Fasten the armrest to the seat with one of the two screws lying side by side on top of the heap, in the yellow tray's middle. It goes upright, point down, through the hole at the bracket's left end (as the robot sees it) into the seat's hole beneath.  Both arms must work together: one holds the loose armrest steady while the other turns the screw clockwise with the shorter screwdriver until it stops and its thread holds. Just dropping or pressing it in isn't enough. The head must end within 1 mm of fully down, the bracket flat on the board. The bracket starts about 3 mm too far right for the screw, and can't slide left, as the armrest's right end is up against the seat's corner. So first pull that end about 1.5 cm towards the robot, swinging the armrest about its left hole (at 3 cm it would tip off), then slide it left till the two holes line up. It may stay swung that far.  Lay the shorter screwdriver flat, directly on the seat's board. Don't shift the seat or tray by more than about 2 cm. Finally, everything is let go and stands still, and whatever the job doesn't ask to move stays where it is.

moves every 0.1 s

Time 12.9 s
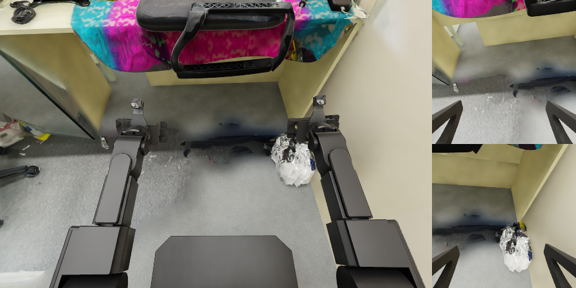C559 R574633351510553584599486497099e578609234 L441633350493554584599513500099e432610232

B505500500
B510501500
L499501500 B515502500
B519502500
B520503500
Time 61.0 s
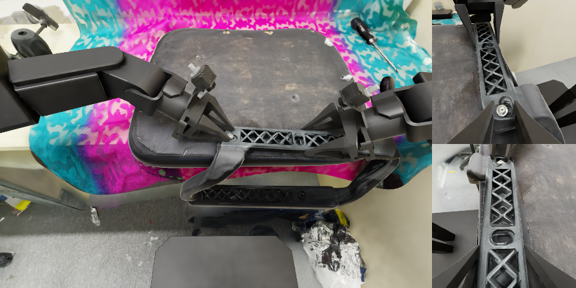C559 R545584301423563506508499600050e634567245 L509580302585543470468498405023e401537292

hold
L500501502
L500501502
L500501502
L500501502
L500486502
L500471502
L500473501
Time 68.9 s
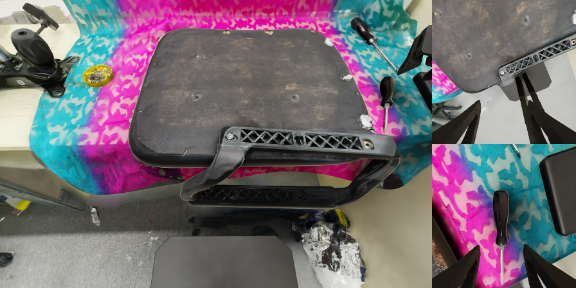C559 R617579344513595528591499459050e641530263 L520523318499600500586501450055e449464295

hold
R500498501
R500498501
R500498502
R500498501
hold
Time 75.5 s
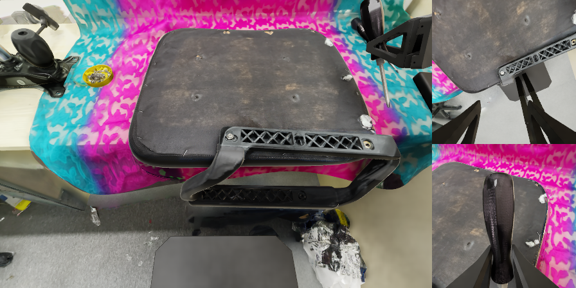C559 R572554335460556572589505545022e647526247 L520523318499600500586501450055e449464295

R474490490512486499490e500506497
R471492489512488504490e499510499
R466491490512490509490
R461493488511489510490
R458492487513489512490
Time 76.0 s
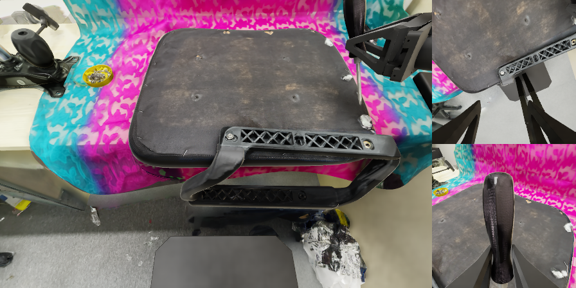C559 R558550331442534574580504560022e646531248 L520523318499600500586501450055e449464295

R460494487512490512490
R459497486511489511490
R458497487512489512490
R458500486510489512490
R459501486510489511490
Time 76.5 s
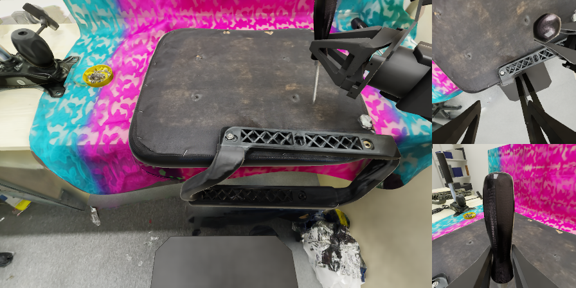C559 R540547326426504567567504574022e642543254 L520523318499600500586501450055e449464295

R461500488511490512490e481539516
R465502491509491511490e480538514
R472502495507493510490
R479498497508495507490
R488501499504498503490
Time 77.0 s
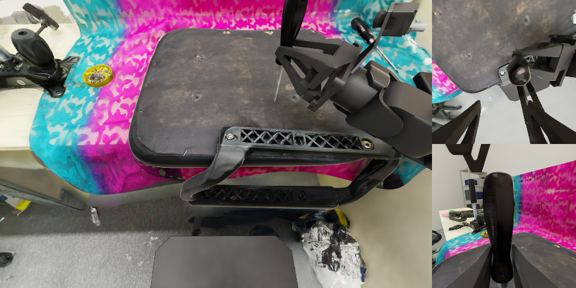C559 R526546322419481556556503582022e634557260 L520523318499600500586501450055e449464295

R488503498502498503490
R487501496504497504490
R485501496504496504490
R487502497503497502490
R490501498503498502490
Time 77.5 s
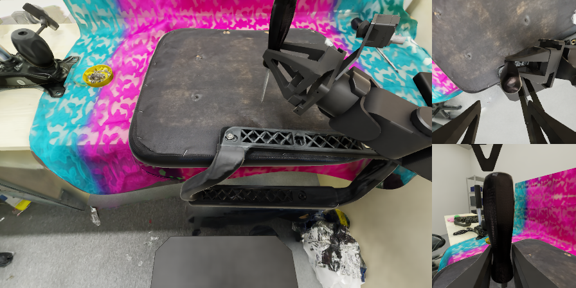C559 R521546321418474552553501585022e630561263 L520523318499600500586501450055e449464295

R490500497503498503490
R489501497502498502490
R489502496502497502490
R493500497502498501490
R496501499
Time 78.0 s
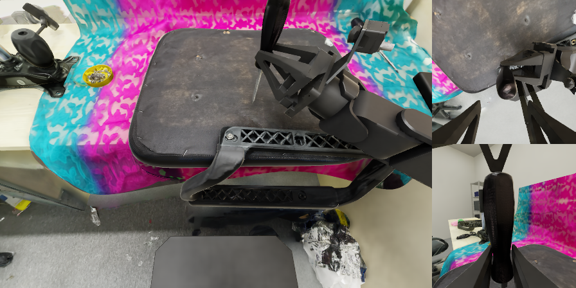C559 R518546320418469548551501586022e628563264 L520523318499600500586501450055e449464295

R497500499
R497500499
R497500499
R498500499
hold
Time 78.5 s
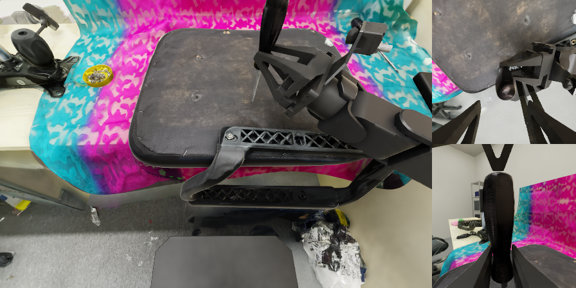C559 R518546320418469548550500586022e628564264 L520523318499600500586501450055e449464296

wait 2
L501512499
L502523499
L501524496
L500527494497502501492
L500523495498502501492
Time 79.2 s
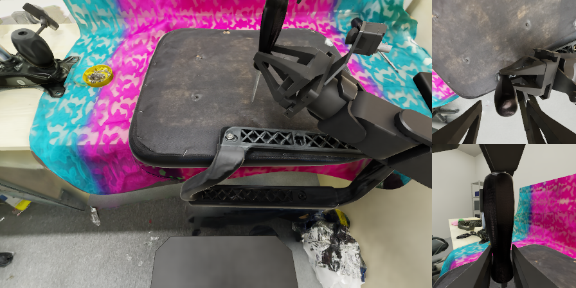C559 R518546320418469548550500586022e628564264 L520529319501600502587500451050e449467298

L500522494498502501495
L500516495
L500514495498502502495
L500513496498501501495
L500515496e501513509
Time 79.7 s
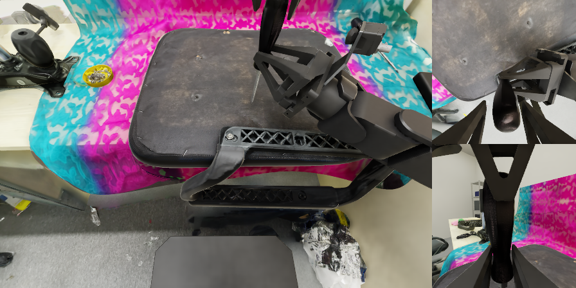C559 R518546320418469548550500586022e628564264 L520533319501600502587500451042e449470300

L500516495
L501516494
L500513494
L501510495
L501508495499502501460
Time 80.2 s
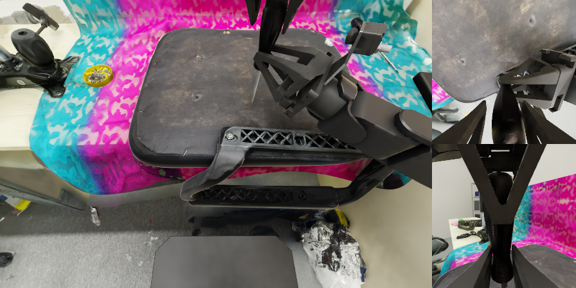C559 R518546320418470548550500586022e628564264 L520537319500600500587500451035e449474302

L501506496499502501460
L501505496499502501473
L501505496499501500477
L501504496500501500477
L501505496499502501477
